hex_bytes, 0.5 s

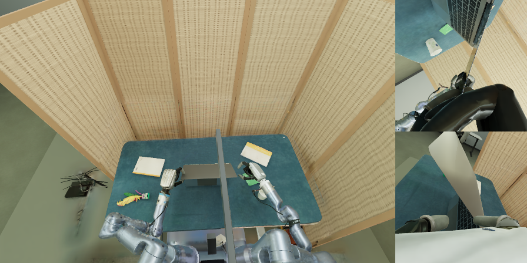R 221 993 503, -93 36 11, -4 -39 92, 33, tips -10 94 115, -30 125 145, -33 74 91, -46 78 77, -59 77 63. L -93 966 469, 90 36 26, -4 -51 86, 4, tips 2 109 95, 25 117 127, 34 86 85, 42 90 62, 55 91 47. Camera 1272, -2 78 63, 100 2 0

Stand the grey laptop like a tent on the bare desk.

5058BD945946889A6B9A27FC7F780E8008008008008008008008008008008008008148007EF7F080B7F8FFF800800800800800800800800800800800800800800800
